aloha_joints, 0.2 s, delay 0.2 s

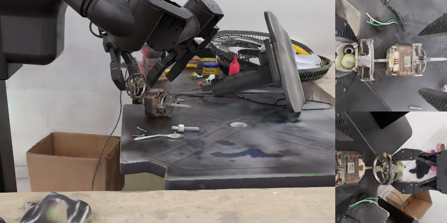R joints -55 -27 73 -95 -8 12 82, 301 75 96, -47 39 -79, 64 77 0, 95. L joints -1 72 -26 -148 107 62 55, 212 164 68, 23 -19 -95, -64 -77 -1, 54. Camera 232 -1278 428, 7 95 -30, 100 -7 0
[-0.021, 1.257, -0.454, -2.584, 1.873, 1.079, 0.968, 0.50, -0.951, -0.470, 1.276, -1.663, -0.135, 0.211, 1.439, 0.88]

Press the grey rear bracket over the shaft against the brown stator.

[-0.030, 1.212, -0.479, -2.552, 1.833, 1.105, 0.962, 0.11, -0.928, -0.435, 1.304, -1.566, -0.098, 0.121, 1.417, 0.89]
